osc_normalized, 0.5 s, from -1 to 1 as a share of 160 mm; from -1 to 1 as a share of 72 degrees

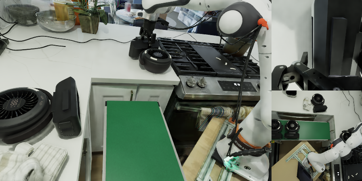R 711 -145 100, 0 0 -100, -94 34 0, 89. Camera 180 637 486, 44 -64 -63, -74 -66 15

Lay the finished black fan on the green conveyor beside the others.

[-0.002, 0.001, 0.001, 0.000, 0.000, 0.000, -1.00]
